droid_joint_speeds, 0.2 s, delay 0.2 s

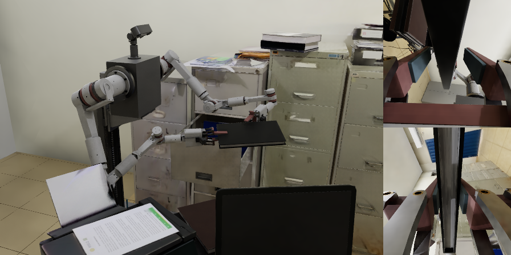R joints 116 -71 -140 -118 -32 47 154, 504 -66 384, 93 35 7, 3 14 -99, 21. L joints -136 -97 90 -58 -80 103 -13, 588 51 404, -27 -95 -14, -3 -14 99, 52. Camera 902 -1615 1007, -32 88 -34, 94 34 0

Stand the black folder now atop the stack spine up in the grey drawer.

[0.00, 0.00, 0.00, 0.00, 0.00, 0.00, 0.00, 1.00, -0.02, 0.00, -0.01, 0.10, -0.02, 0.00, 0.07, 0.36]
